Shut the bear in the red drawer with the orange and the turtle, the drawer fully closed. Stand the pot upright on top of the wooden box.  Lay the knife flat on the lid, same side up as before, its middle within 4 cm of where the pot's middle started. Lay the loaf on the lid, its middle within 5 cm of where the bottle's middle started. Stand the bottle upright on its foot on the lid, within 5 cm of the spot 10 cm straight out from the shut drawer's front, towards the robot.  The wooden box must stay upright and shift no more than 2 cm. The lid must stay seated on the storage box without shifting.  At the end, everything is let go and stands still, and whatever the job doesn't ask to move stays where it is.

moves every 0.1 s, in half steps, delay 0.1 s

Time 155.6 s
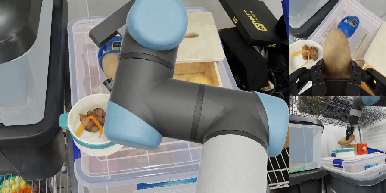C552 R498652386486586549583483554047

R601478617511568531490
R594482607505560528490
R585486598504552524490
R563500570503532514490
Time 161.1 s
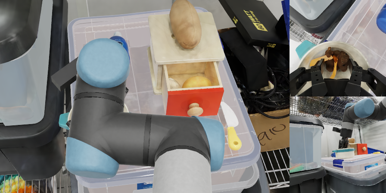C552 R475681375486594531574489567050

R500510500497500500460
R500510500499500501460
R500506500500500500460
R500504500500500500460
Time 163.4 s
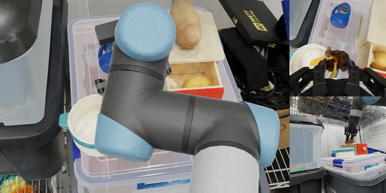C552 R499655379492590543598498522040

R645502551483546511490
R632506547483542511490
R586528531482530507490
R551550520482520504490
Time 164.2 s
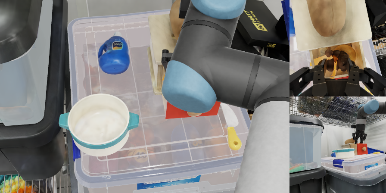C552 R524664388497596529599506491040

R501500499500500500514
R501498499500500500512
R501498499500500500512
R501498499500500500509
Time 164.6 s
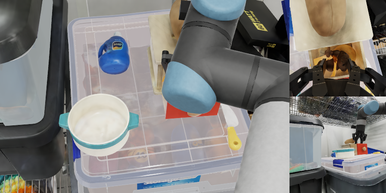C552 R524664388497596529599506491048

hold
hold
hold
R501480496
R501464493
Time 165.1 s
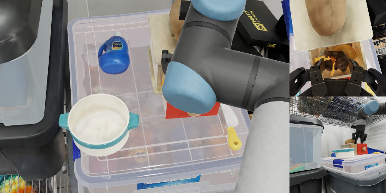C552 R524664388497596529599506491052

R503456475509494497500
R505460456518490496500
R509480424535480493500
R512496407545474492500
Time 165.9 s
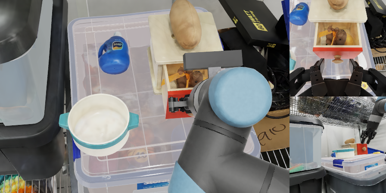C552 R526666372494578562600500510052

R500522506513500502500
R500512503
hold
hold
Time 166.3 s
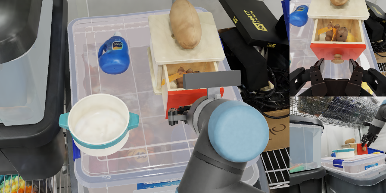C552 R526669373493574567600500510052

hold
R500502514
R497500528
R495500547
R492498555500502500500
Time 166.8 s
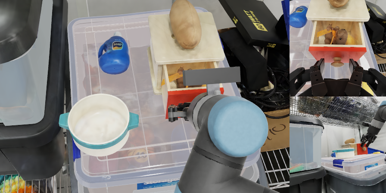C552 R525669376493574567600501510052

R494500551
R495498541
R497500531
R497498528
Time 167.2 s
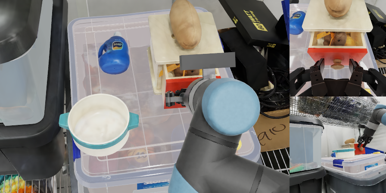C552 R525669384494574567600501509052

R497500517
R497498508
hold
hold
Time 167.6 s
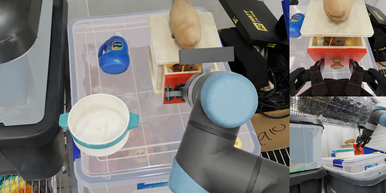C552 R524669386494574567600501509052

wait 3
R498500516
R498500530
R497500542
R497500545
R495500538
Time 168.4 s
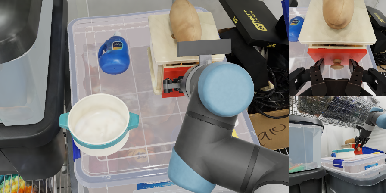C552 R524669393494574567600500509052

R498502530
R498502521
R500502520
R498500513
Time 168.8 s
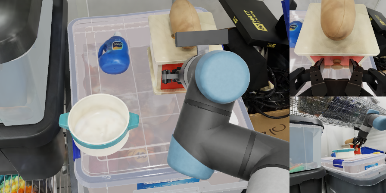C552 R524669397494574567600500509052

R499500504
hold
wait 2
R499490487
R497478477
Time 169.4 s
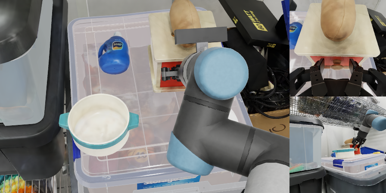C552 R523669398494574567600501509052

R488454459499500499492
R479438447499500499492
R445438467493502499492
R417448498489502497500
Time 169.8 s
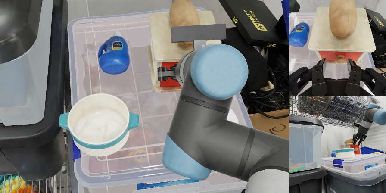C552 R520660391494576565600500508044

R385456531482504496500
R375460541479504496500
R378482567475506497500
R390504585473504495500
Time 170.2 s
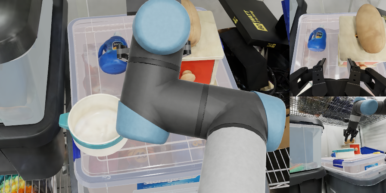C552 R498653398498583555600499506044

R424538608470506495500
R448560615469506494500
R469572614473506495500
R473570607476504496500
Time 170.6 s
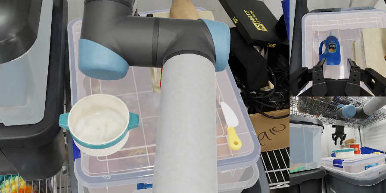C552 R486662418502592538600496503044

R482552579483502497500
R487536555489502497500
R494518523
R498508510
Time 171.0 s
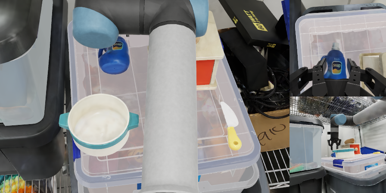C552 R483669429504595531600495502044

hold
hold
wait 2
R501514516500500503500
R501526533500502506500
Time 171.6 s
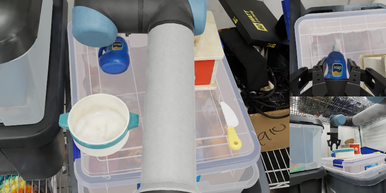C552 R483669430504595531600495502044

R502550551500502508500
R504566558500504508500
R502564545500502506500
R503552528
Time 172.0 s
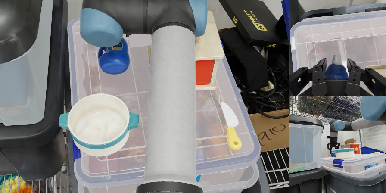C552 R483680439500595531600500500044

R503528509
R504514504
R503502500499500501460
R503498500499500501460
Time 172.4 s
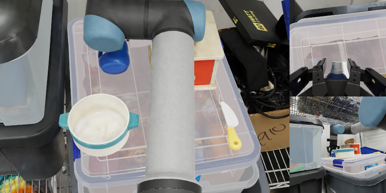C552 R483683440500595531600500500044

R503500500500500500460
R504500501500500500471
R503500500500500500478
R501498499500500500478
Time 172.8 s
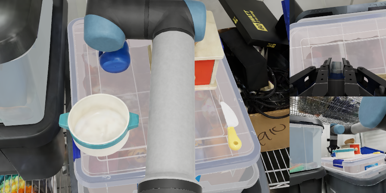C552 R483683440500595531600500500022

R501500499500500500478
hold
hold
hold
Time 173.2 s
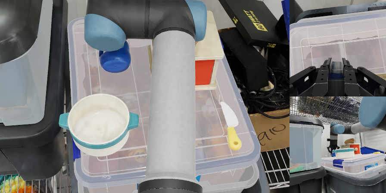C552 R483683440500595530600500500022

hold
R499484496
R499468493
R492428472507498501490
R486394455514496500490
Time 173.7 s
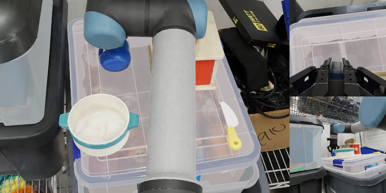C552 R483680439500595530600500501022

R482380425528488503490
R481382409537480503490
R487406398541456510490
R494418402539438515490
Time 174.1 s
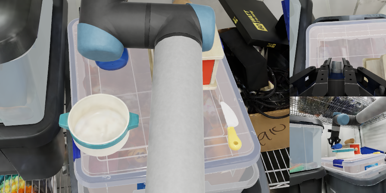C552 R480660424492587548599502513022

R505442411534420517490
R508450417531416517490
R514458422530414519490
R518462421529418522490
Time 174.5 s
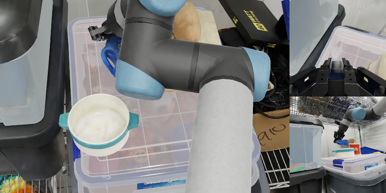C552 R482652409456574551579505561022

R532468424529424527490
R543472427529430533490
R557478438525442537490
R561482445521452538490
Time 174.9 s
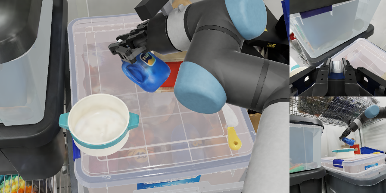C552 R489647395423554534543504590022

R564490457517462537490
R561492462514468537490
R560496467515474538490
R561498468515480541490
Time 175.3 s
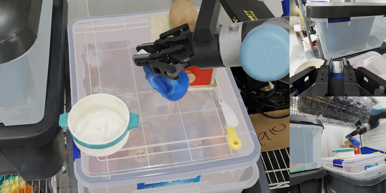C552 R500646387407531519522503598022

R565502467516490548490
R570506468515498552490
R571510470515510558490
R570512471513516562490
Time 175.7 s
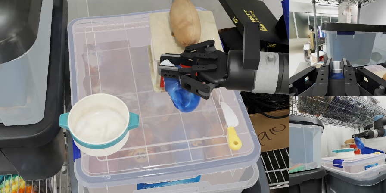C552 R512647381402498518518500598022

R564514474511520560490
R561514477511518557490
R540530483507512535490
R523546492504506521490
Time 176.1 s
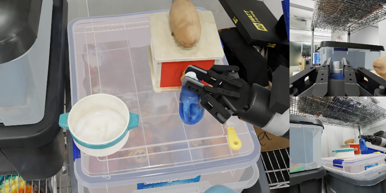C552 R523649377411463528529502596022

R506546497
R503536500
R500518500
R500510500
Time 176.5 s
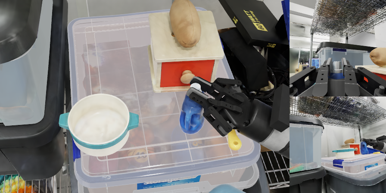C552 R523656376412461528529502596022

hold
hold
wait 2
R500502500500500500526
R501502501500500500526
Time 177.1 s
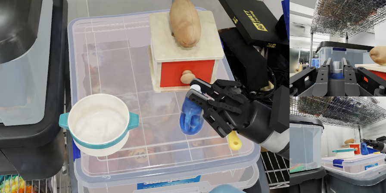C552 R523656376412461528529502596022

R500502500500500500526
R500500500500500500519
R500490500499500493506
R500478500496500484500
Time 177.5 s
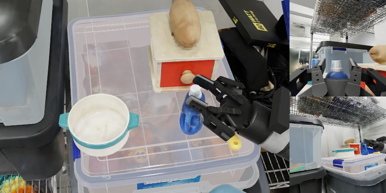C552 R523656376412462528529503596048

R499452501492500466500
R497434500489498452500
R497432511486504443537
R498448521482510445537
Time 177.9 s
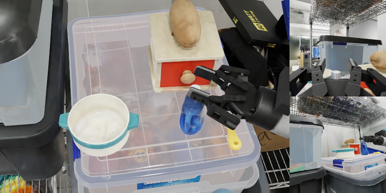C552 R523648377405487529529501596048

R498464530481516452537
R497472528482516459525
R494478528483516463512
R494478528483516463500
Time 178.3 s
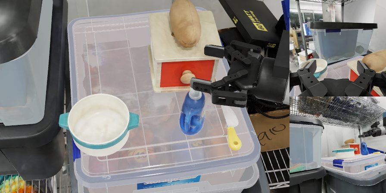C552 R524644382409518538539502592085

R494478531482522462500
R493480532482526462500
R491482540481536466500
R491482545478544469500
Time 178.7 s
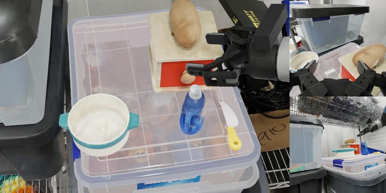C552 R523642389423543547553502585085

R492486549478556477500
R492490552479566481500
R492494555482574487500
R492494555482578487500
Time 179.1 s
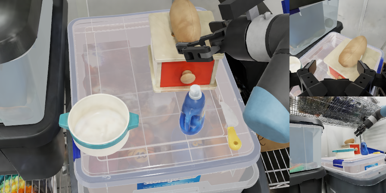C552 R523641399453559565582504557085

R494494551483576489500
R494492548485572490500
R494494537490552493500
R494494525493534496500
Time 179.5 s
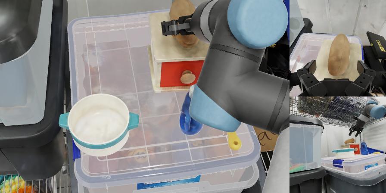C552 R523641408489569572599501515085

R496496510497514497500
R496496504
R496498501
R494496500
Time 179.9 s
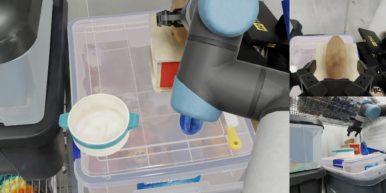C552 R523641409494570571600500508085

R494496500
R494498500
R496496501
R497496500
hold
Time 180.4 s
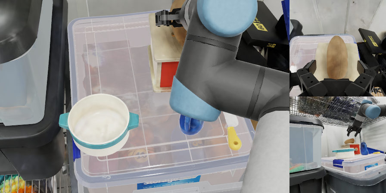C552 R523641409494570572600500508085

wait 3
R498512510497498500500
R498526521
R498546538493498499500
R498558547493498499500
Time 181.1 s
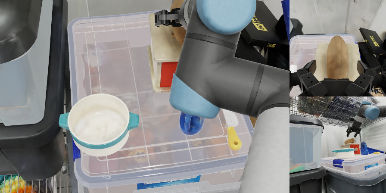C552 R522643411493571571600500509085

R498552544493498499500
R498542535
R500522520
R501514510
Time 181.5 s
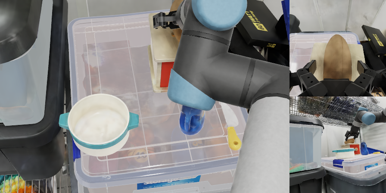C552 R522652418493573568599500510085

R501504501499500501460
R503502500499500501460
R503502500500500500460
R504504501499500499460
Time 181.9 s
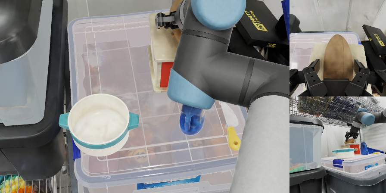C552 R521652418492573568599501510062

R504502501499500499460
R503502500500500500460
R503504500500500500460
R501502501500500500460
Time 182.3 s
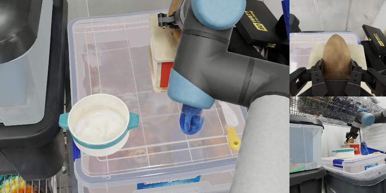C552 R522652419493573568599500510049

hold
hold
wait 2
R494486497
R489470494
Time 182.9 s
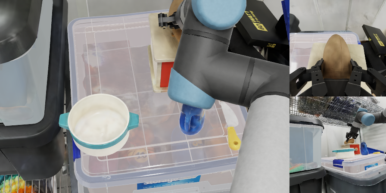C552 R522652419493573568599500510049

R452464497
R418466502
R374478509500498500490
R356484513
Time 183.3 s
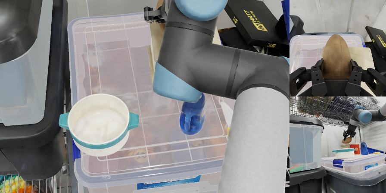C552 R510647419493574567599500510049

R344496515500496500490
R348506517
R385546514
R421582513
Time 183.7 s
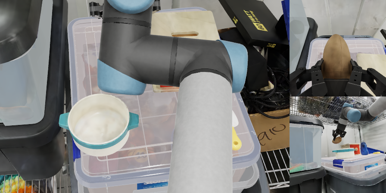C552 R483649422491574567599500512049

R467620510
R489634508
R501616504
R501588504
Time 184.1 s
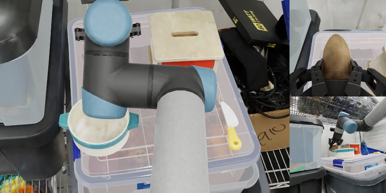C552 R479671423492573567599500512049

R500556503
R500548500
R500528500
R500516500
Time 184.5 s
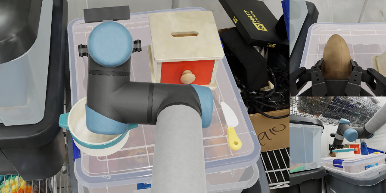C552 R479678424492573567599500512049

R500504500500498500525
R500500497500498500525
R500500497500498500525
R501500499500500500520
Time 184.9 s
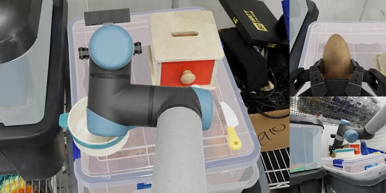C552 R479680424491574567599500513066

R500498500500500500508
hold
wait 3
R502486490
R503474480
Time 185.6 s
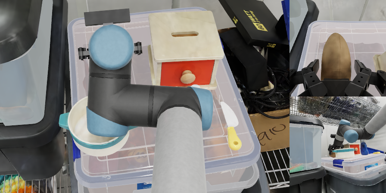C552 R479679423491574567599500513073

R505446448
R506428424
R504428387
R501440370
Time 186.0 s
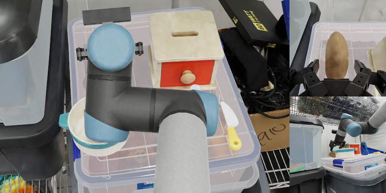C552 R480671414491574567599500513073

R499454356503510500460
R502458356504520499460
R501474361507544499460
R503482366509558497472
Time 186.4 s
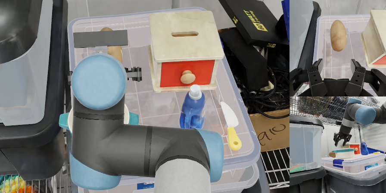C552 R481662385500573569600499501043

R501492376510572499487
R501496378510576496500
R500498391509574497500
R498498395509570497500
